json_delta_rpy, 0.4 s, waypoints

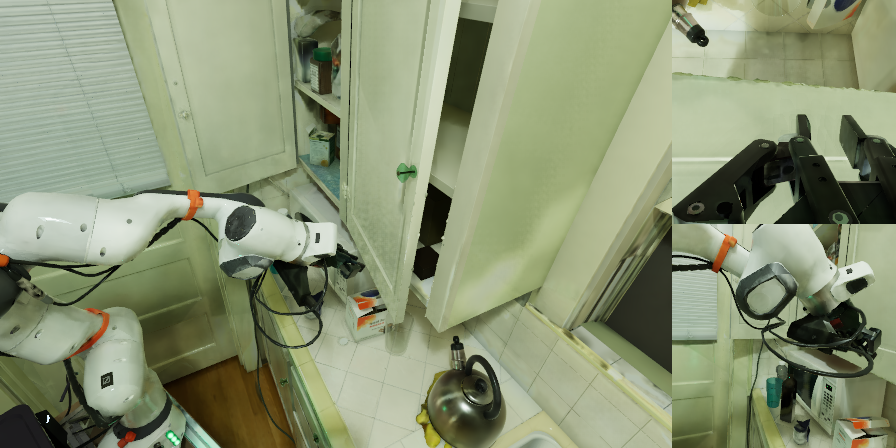R 475 -293 405, 71 -26 -65, 38 92 4, 29. Camera -77 -654 1006, 64 49 -59, 61 -79 1

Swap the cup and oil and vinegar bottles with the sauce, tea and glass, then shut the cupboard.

{"arm": {"position": {"x": -5.6, "y": -30.0, "z": -3.9}, "rotation": {"roll": -0.6, "pitch": 1.6, "yaw": -0.7}, "grip": 0.34}}
